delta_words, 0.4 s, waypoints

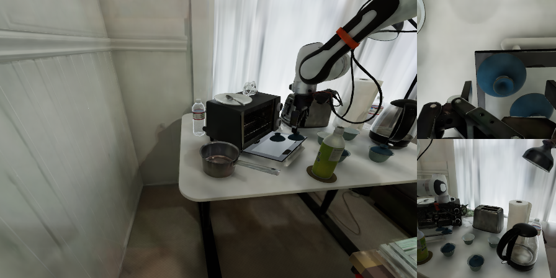R 415 335 704, 9 99 -7, -72 2 -69, 83. Camera 433, 1 48 88, 100 -1 0

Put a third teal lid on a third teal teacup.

R left 1 down 14 away 4 tipnear 1 ccw 1 open 1
